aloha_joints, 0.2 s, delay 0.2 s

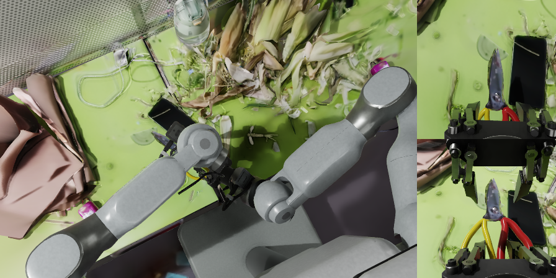R joints 15 63 -86 123 98 4 66, 413 86 87, 65 41 -64, 53 -85 1, 32. L joints -28 -54 70 -108 -159 -15 -86, 458 113 129, 26 16 -95, 53 -85 1, 57. Camera 235 129 1230, 19 -9 -98, -43 -90 0
[-0.486, -0.938, 1.219, -1.882, -2.778, -0.256, -1.500, 0.64, 0.254, 1.093, -1.508, 2.151, 1.708, 0.073, 1.150, 0.36]

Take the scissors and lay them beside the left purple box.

[-0.474, -0.936, 1.238, -1.861, -2.768, -0.245, -1.472, 0.63, 0.253, 1.095, -1.506, 2.155, 1.710, 0.077, 1.155, 0.00]
